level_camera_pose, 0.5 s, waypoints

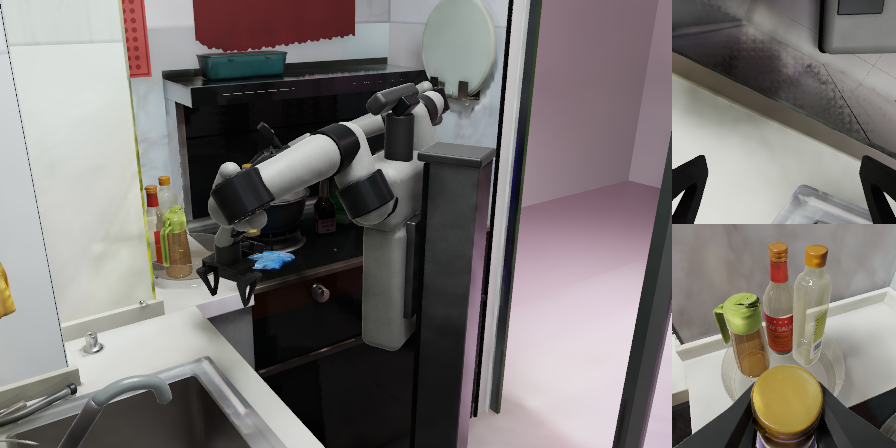R -242 445 1635, -92 34 -20, -20 1 98, 32. L -239 629 1252, -3 100 3, 86 4 -50, 89. Base. Camera 725, 0 34 94, 100 0 0
R439611659408534480480501598032 L440657563497600503586504450089 B500500500

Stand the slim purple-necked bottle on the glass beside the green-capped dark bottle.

R472612671406534504505502600000
